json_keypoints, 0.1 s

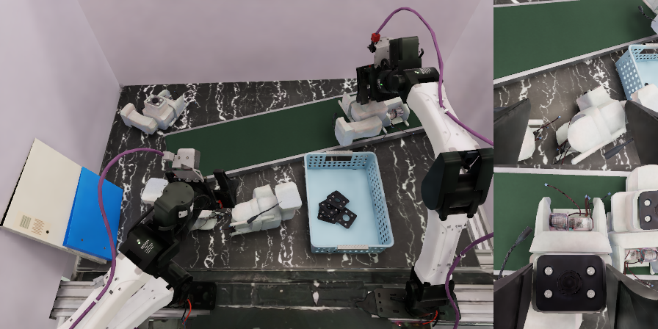R 537 -217 194, 68 21 -70, 30 -95 0, 65. L 223 195 231, 92 -27 -28, -18 -93 31, 92. Camera -182 65 968, 52 7 -85, 5 -100 -5
{"right": {"points": [454.7, -242.2, 278.2, 524.2, -176.5, 194.3, 549.4, -257.3, 194.5]}, "left": {"points": [112.4, 227.4, 265.2, 212.9, 142.8, 248.7, 232.9, 247.3, 213.8]}}

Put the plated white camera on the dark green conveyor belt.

{"right": {"points": [472.0, -239.8, 279.6, 552.8, -184.3, 207.0, 568.6, -224.7, 206.8]}, "left": {"points": [112.4, 227.5, 265.1, 212.9, 142.8, 248.7, 232.9, 247.3, 213.9]}}
